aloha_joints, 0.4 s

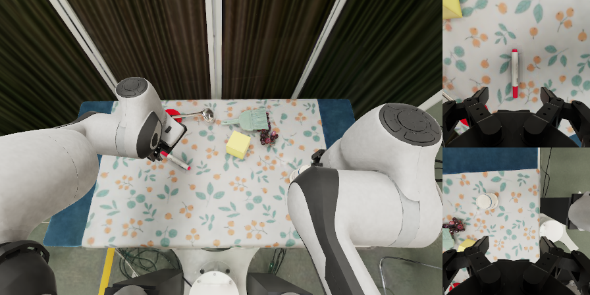R joints 1 -40 -1 -154 0 113 46, 327 -250 299, -2 2 -100, -100 3 2, 85. L joints -14 9 6 -135 -4 143 69, 501 167 127, -2 -2 -100, -86 50 0, 85. Camera 186 -39 882, 39 3 -92, 4 -100 -1
[-0.251, 0.153, 0.098, -2.357, -0.070, 2.494, 1.210, 1.00, 0.012, -0.699, -0.017, -2.691, 0.007, 1.972, 0.803, 1.00]

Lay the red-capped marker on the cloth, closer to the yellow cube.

done
